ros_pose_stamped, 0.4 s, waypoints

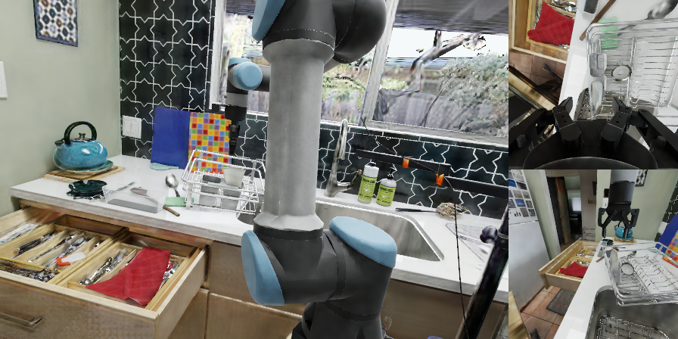R 547 -233 245, 0 0 -100, 68 -73 0, 72. Camera -121 486 457, 59 -76 -27, -76 -64 11
pose: {position: {x: 0.5475, y: -0.2330, z: 0.2454}, orientation: {x: 0.931, y: 0.365, z: -0.001, w: 0.001}}
gripper: {position: 0.0720}

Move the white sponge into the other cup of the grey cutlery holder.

pose: {position: {x: 0.5486, y: -0.2498, z: 0.1830}, orientation: {x: 0.921, y: 0.389, z: -0.001, w: 0.000}}
gripper: {position: 0.0575}
